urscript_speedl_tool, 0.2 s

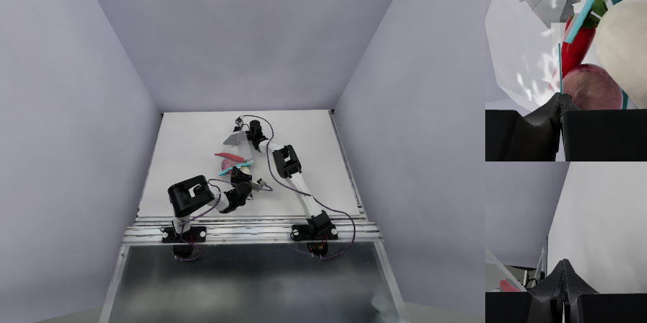R -118 887 643, -100 5 3, 6 95 30, 0. L -55 857 452, 7 20 98, -3 98 -20, 1. Camera 951, -2 87 50, 100 2 0

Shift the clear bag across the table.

speedl(in_tool([0.002, 0.000, 0.001, 0.00, 0.00, 0.00]), a=5) # right
rq_move(255) # right
speedl(in_tool([0.001, -0.003, 0.002, 0.01, -0.02, -0.01]), a=5) # left
rq_move(255) # left
